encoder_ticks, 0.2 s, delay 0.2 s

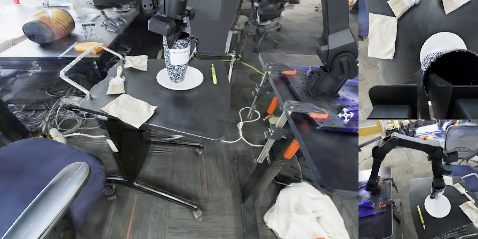R joints -4 121 103 -62 1 7, 447 -34 173, 17 -4 -99, -18 -98 0, 3. Camera 304 492 376, 16 -70 -69, -98 -22 1
2004,3427,3225,1338,2062,2123,3

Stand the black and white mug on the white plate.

1923,3457,3269,1323,2063,2118,0
